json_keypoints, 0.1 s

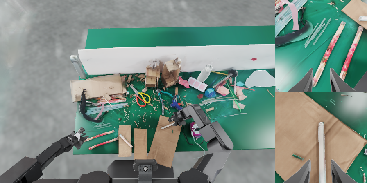R 402 -227 61, -18 47 -86, 94 34 -1, 30. L 301 369 125, 46 -45 -76, -71 -71 0, 25. Camera 60 31 1271, 45 -1 -90, -1 -100 0
{"right": {"points": [423.0, -283.9, 164.7, 378.1, -236.1, 61.1, 425.5, -218.8, 60.8]}, "left": {"points": [245.4, 424.0, 216.7, 284.7, 353.5, 125.0, 316.5, 385.4, 125.2]}}

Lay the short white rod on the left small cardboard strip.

{"right": {"points": [423.2, -283.3, 164.5, 377.3, -236.0, 60.9, 425.9, -218.3, 60.4]}, "left": {"points": [245.1, 424.0, 216.8, 283.9, 353.0, 125.2, 316.5, 385.7, 125.4]}}
